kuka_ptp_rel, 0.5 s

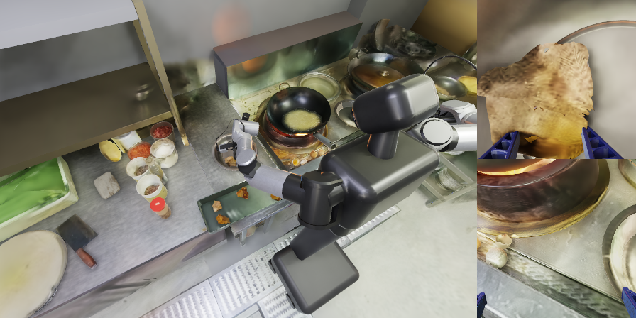R joints 64 -75 -36 -92 18 -52 -12, 240 -514 191, 71 40 -57, 49 -87 0, 103. L joints -64 34 -50 -54 54 83 -9, 485 241 17, 8 20 -98, 93 -37 0, 48. Camera -113 541 1048, 48 -26 -84, -47 -88 0

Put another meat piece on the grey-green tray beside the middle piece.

L: PTP_REL {A1 2.29, A2 14.56, A3 3.23, A4 -28.42, A5 6.29, A6 10.96, A7 2.65}
L: GRIP(29.6)
